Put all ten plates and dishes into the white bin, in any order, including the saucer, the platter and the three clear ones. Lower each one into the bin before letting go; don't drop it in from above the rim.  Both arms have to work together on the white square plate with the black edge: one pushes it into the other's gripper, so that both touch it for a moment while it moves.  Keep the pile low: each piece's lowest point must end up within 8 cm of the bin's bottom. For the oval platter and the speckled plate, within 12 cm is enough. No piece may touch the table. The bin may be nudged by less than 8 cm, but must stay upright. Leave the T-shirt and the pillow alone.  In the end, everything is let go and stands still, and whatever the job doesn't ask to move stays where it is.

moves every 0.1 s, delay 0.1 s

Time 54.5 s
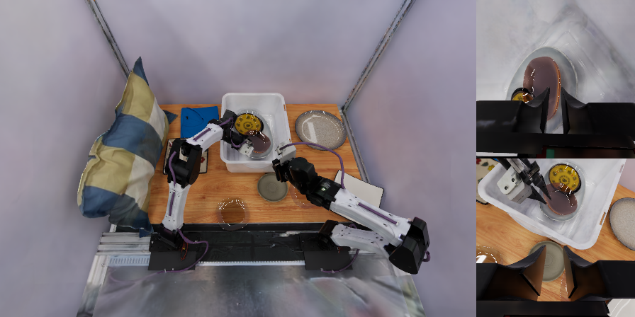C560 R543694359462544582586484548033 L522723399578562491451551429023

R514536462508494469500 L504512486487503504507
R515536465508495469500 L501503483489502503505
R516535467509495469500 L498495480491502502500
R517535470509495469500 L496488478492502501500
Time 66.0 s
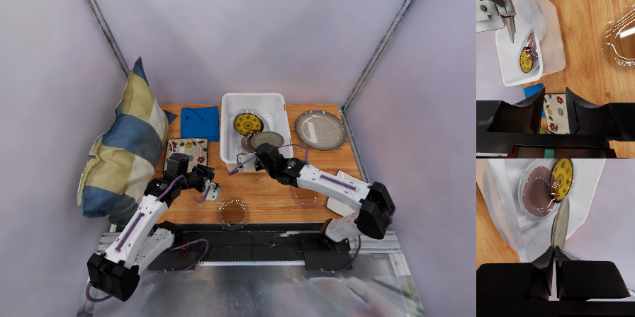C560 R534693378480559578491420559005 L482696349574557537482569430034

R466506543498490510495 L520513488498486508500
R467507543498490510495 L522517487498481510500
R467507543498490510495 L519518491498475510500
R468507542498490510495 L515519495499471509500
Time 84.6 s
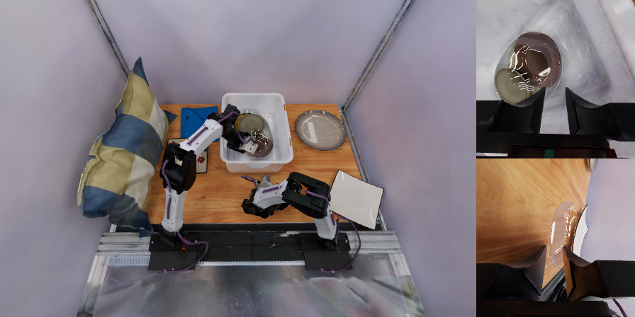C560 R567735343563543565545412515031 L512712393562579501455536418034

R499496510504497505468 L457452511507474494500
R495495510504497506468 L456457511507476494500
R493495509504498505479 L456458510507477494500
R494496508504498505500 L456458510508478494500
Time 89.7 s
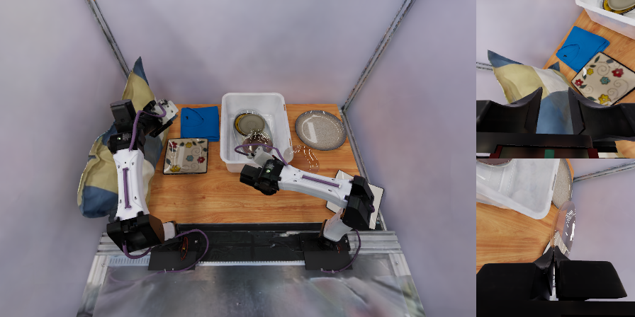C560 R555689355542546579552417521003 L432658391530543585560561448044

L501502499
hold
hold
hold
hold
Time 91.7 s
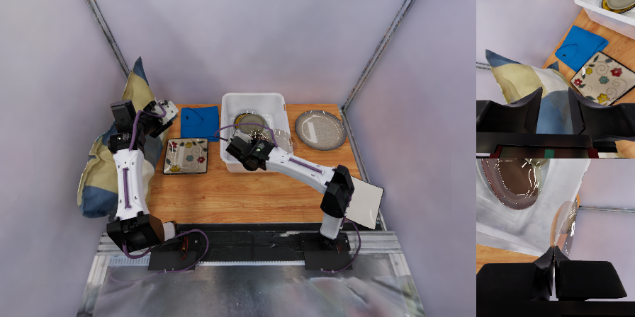C560 R534689379527556578544421542003 L432659391530544585560560447044

R461511540495489513498
R461513540495489513498
R462517537496490514498
R463520536496490514498
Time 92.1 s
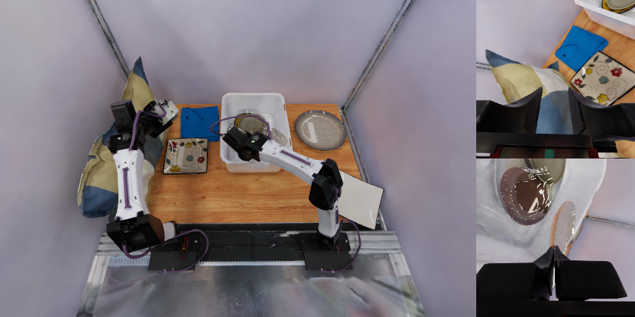C560 R528695387521563575544426550003 L432659391530544585560560447044

R465524532497491514498
R466525530497491515498
R469526526498491515498
R471527523499491515498
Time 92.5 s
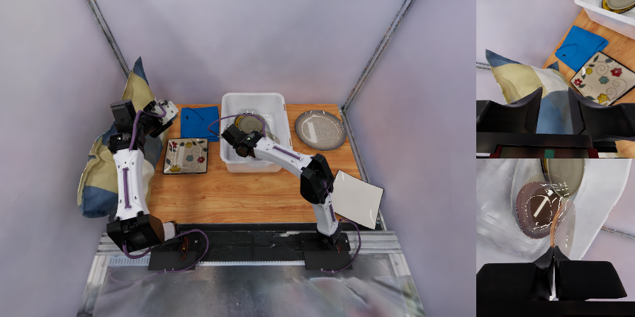C560 R523708394514571569544433559003 L432659391530544585560560447044

R475526519499492516514
R480527516497493516500
R483521515496495517510
R486515516495496519500
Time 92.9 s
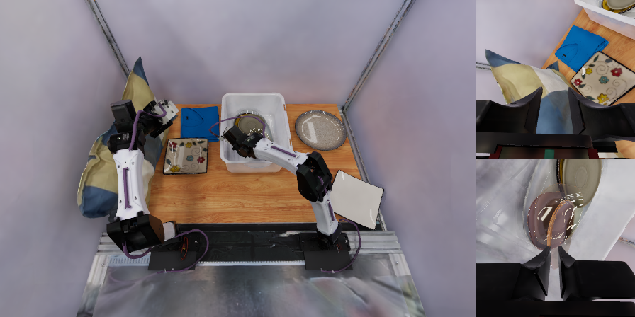C560 R521716396507574567546438564015 L432659391530544585560560447044

R488511516494497519512
R488511515493497519513
R487508513495497517516
R484506511496497515507
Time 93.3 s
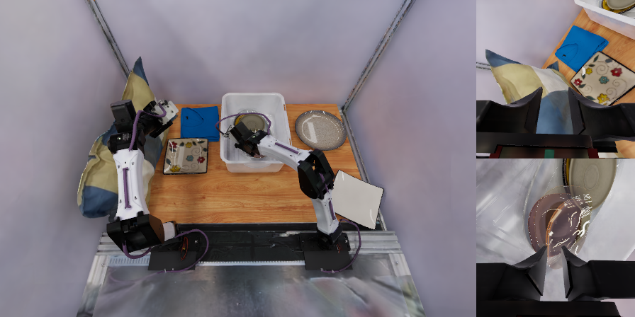C560 R523720398501580560552448568027 L432659391530544585560560447044

R481499508499497513505
R479494506500497511500
R476482503502497510500
R473472500502497510500
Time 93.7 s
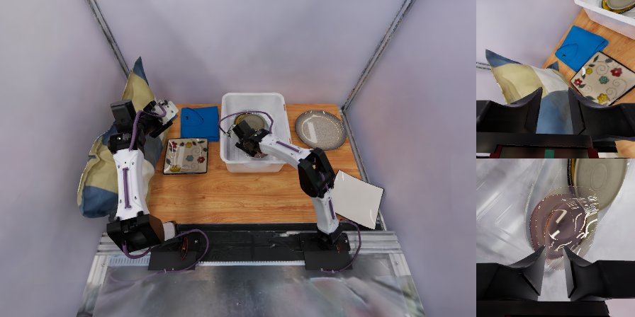C560 R523722399497582557553453570033 L432659391530544585560560447044

R467461497504495509500
R462453495505493508500
R458451491506491507500
R458449489507490506500
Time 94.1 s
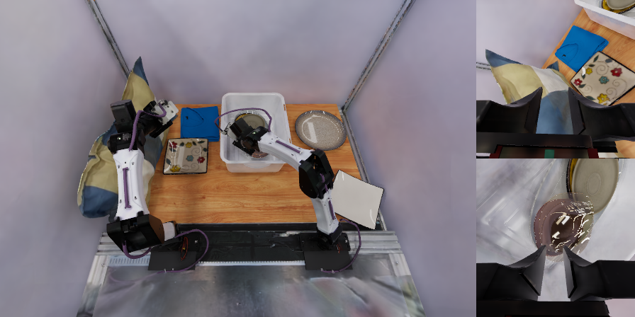C560 R517714396494581558551453572033 L432659391530544585560560447044

R460452488508490504500
R462454487509490503500
R460456486510489502500
R459458485510489502500
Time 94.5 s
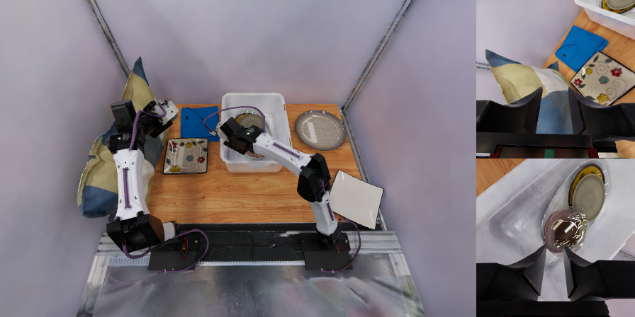C560 R507704391489578561545449573033 L432659391530544584560560447044

R457462485510488501500
R456467485511488501500
R455475484511488500500
R454480482511488500500
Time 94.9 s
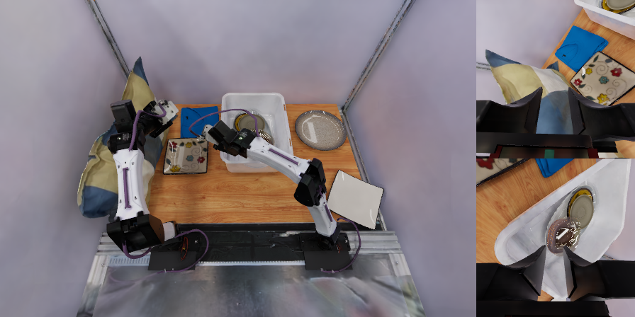C560 R498696385484574566537443573033 L432659391530544584560560447044

R452483483511488501500
R450484483512488502500
R449487484513488503500
R447489486514488504500
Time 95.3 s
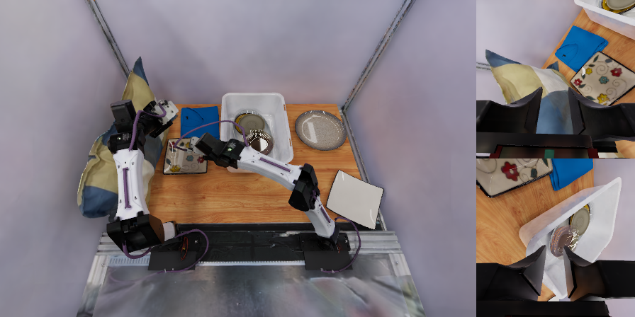C560 R488696377480570568525436573033 L432659391530544584560560447044

R445493487515488505500
R445496488515488506500
R446500489515489507500
R448506489514489506500
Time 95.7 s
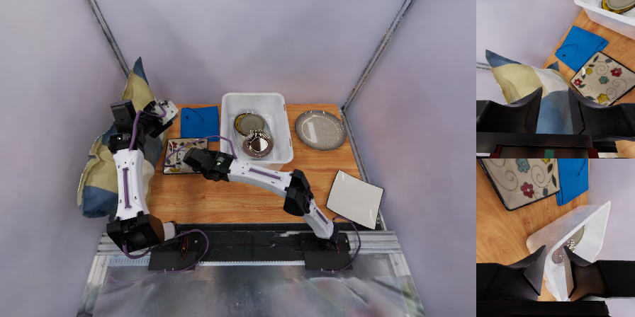C560 R476698371474564573514428568033 L432659391530544584560560447044

R450512490514489506500
R450515490514489506500
R451518491513490506500
R451516492513490507500
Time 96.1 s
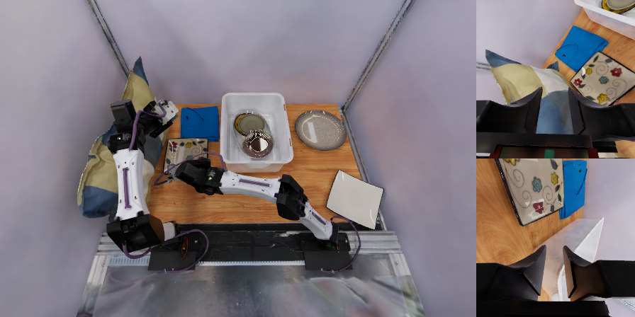C560 R465706366468557576506421561033 L432659391530544584560560447044

R452517494513490508500
R454518495514490508500
R456520497514490508500
R456520498514490508500
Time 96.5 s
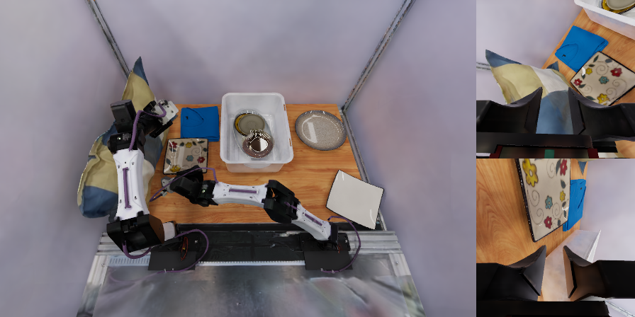C560 R455717363462549578499415553033 L432659391530544584560560447044

R459520500513490508500
R463515501512490508500
R467507502510492509500
R471500502509493510500
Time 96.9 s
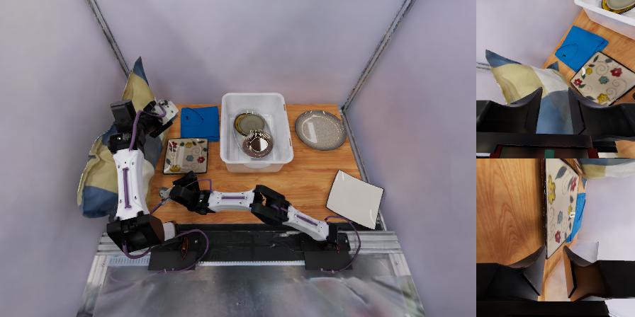C560 R448730363457543579493411545033 L432659391530544584560560447044

R473496502508493510500
R474493501507494511500
R475491501507494511500
R476489501506495511500
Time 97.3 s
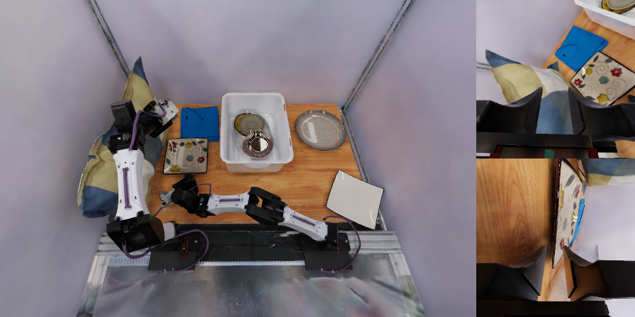C560 R446734364455540580491409540033 L432659391530544584560560447044

R477486501505495511500
R477485501504495511500
R478487501504495511500
R477489501504495511500
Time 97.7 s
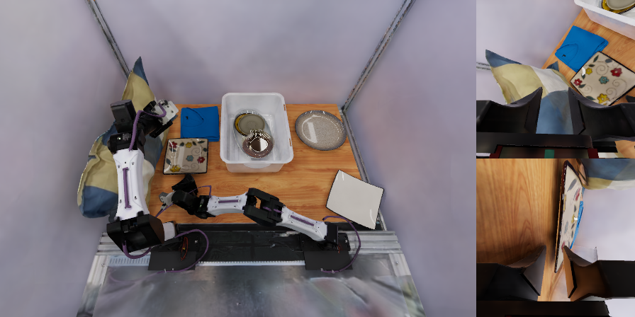C560 R444736365454537581491408537033 L432659391530544584560560447044

R479489500503495510500
R481489500502495509500
R483489499501495509500
R483489499501495509500
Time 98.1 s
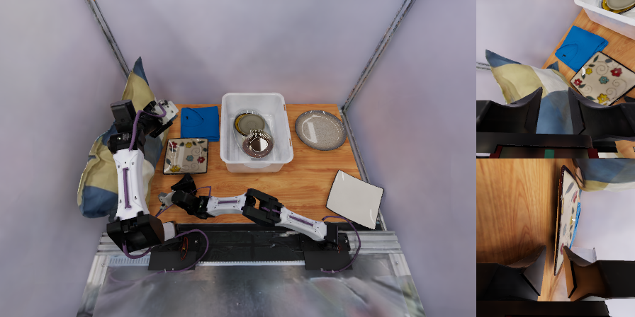C560 R443736365453535581491407535033 L432659391530544584560560447044

R483489499501495509500
R483489499501495509500
R484489499500495508500
R487490499500496507500
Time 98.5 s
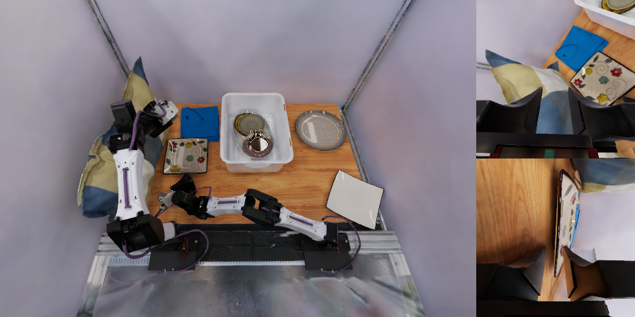C560 R442736365451533581493406534033 L432659391530544584560560447044

R491490499500498505500
R495491500500499504500
R498494500
R500498500
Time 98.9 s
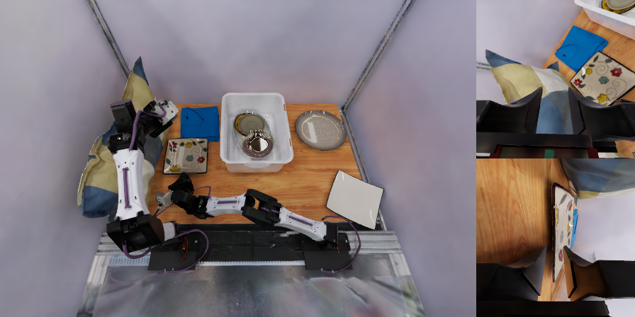C560 R439734364446531579497406535033 L432659391530544584560560447044

hold
R502499500
R502500500
R502499500
R502500500
R502499500
hold
R502500500
hold
R499506502
R496512503501500500500
R496512507
R497512510
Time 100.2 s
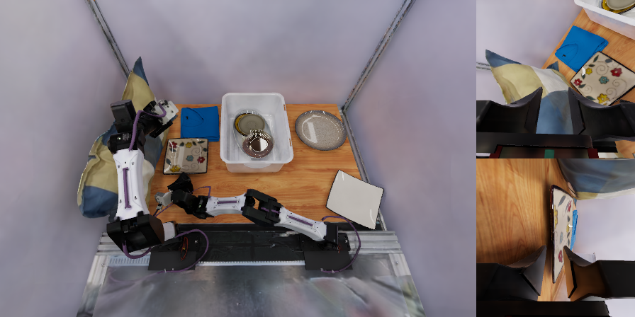C560 R438734365446530579498406535033 L432659391530544584560560447044

R498509516
R497504520
R497502526
R499505529
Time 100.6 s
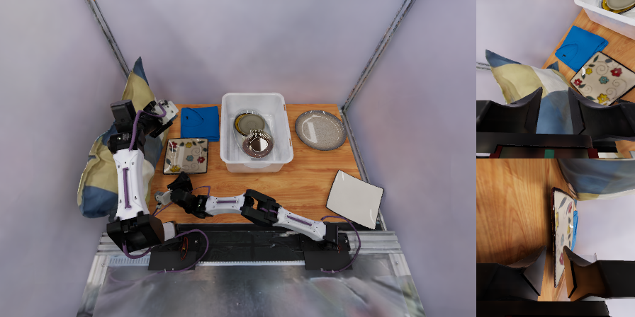C560 R437734368446529579500406534033 L432659391530544584560560447044

R499509525
R499511520501498496500
R499511515501498497500
R498509513501498497500
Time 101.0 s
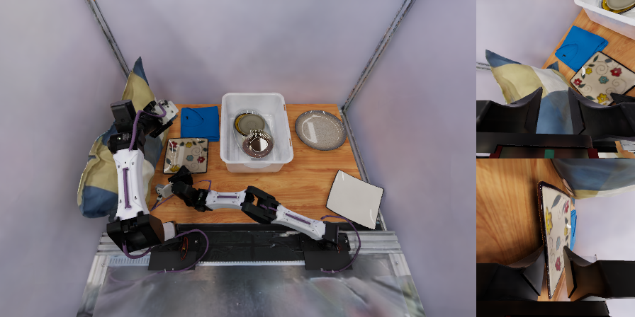C560 R437734374447528580501406534033 L432659391530544584560560447044

R498506509500498497466
R497504506500498497466
R499491505501498498477
R499475506501499500494
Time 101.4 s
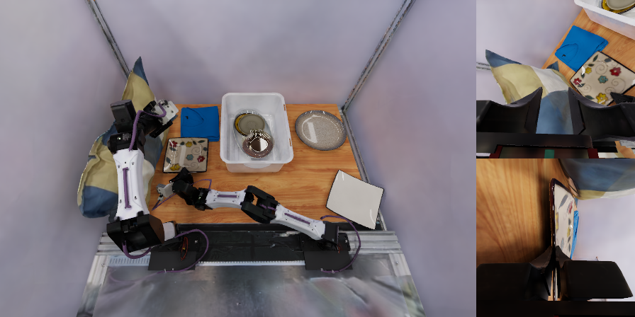C560 R437737375447530579498406535006 L432659391530544584560560447044

R502453508502500499494
R505432510503500498494
R512411515504500496494
R511414515505501498494
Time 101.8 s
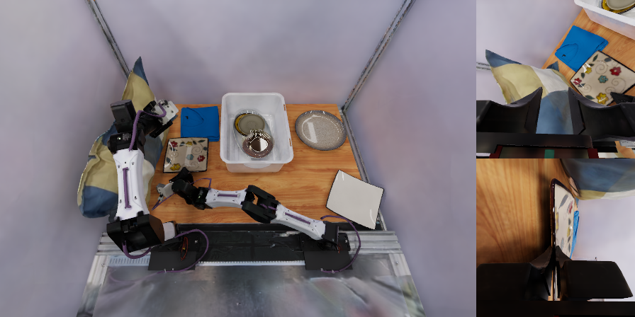C560 R438736375447534578494407536006 L432659391530544584560560447044

R508419514507501502494
R503425514509502507494
R500428512510502509494
R498428511510502510494
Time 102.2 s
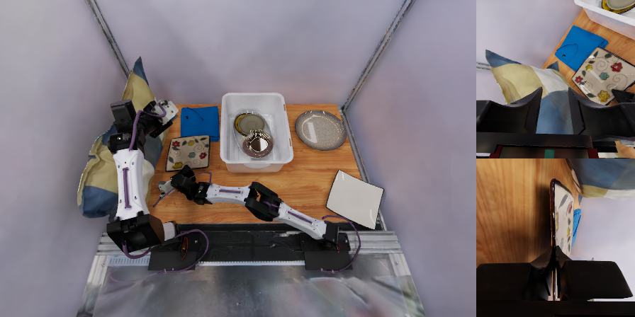C560 R440733376450541576486409540006 L432659391530544584560560447044

R498427510510502510494
R498428510510502510494
R505409514511502509494
R504415513510503509494
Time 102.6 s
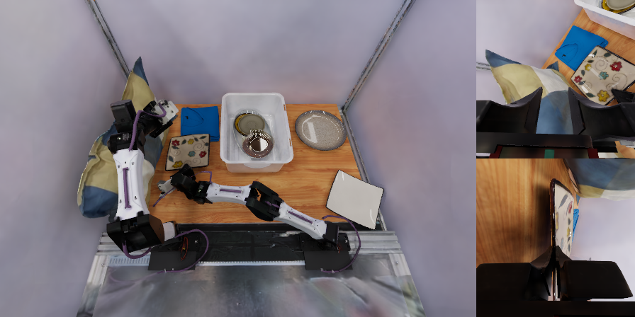C560 R441727378449539577485408537006 L432659391530544584560560447044

R515410514509503507494
R523415515507504505494
R527433513505503502494
R526448512504503500494
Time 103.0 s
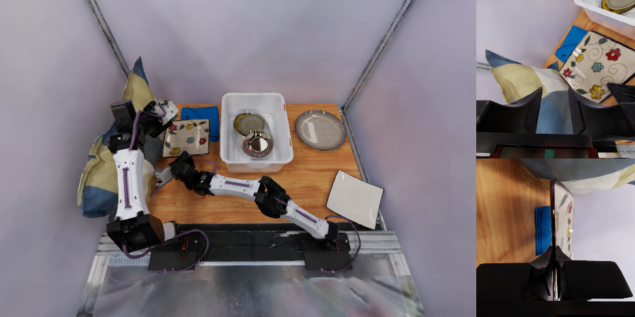C560 R445703382448532580491406531006 L432659391530544584560560447044

R517469508503502500494
R508487503
R501499498
R498504495
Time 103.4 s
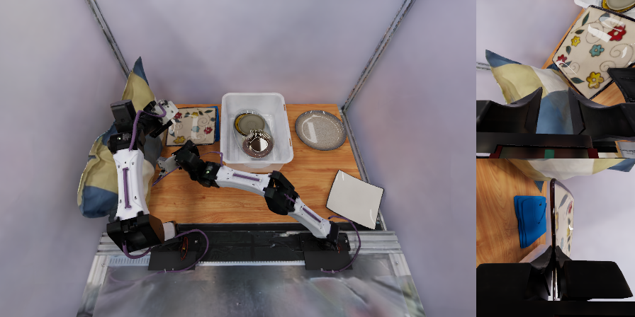C560 R450695386451530582491405529006 L432659391530544584560560447044

R497500496
R496495496
R496494497
R496494497
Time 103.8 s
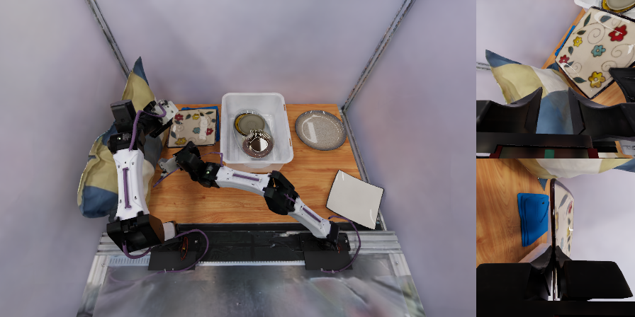C560 R450697386451531582489405530006 L432659391530544584560560447044

R496494497
R496494497
R497494498
R498495499
R499495501
R500496502
